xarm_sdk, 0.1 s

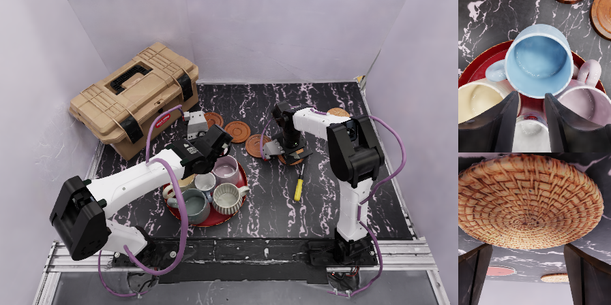R 385 -229 15, 8 -17 -98, 93 38 1, 78. L 291 134 150, 73 20 -65, 26 -97 0, 28. Camera -126 22 852, 51 2 -86, 0 -100 -3
right.set_servo_cartesian([385.4, -228.9, 15.2, 179.3, 10.9, 112.1])
right.set_gripper_position(723)
left.set_servo_cartesian([290.5, 133.8, 149.9, -179.7, -49.5, 14.9])
left.set_gripper_position(257)

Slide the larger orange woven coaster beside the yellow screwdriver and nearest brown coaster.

right.set_servo_cartesian([378.6, -215.8, 22.1, 179.4, 7.2, 115.7])
right.set_gripper_position(727)
left.set_servo_cartesian([290.2, 134.0, 149.9, -179.8, -49.5, 14.9])
left.set_gripper_position(252)
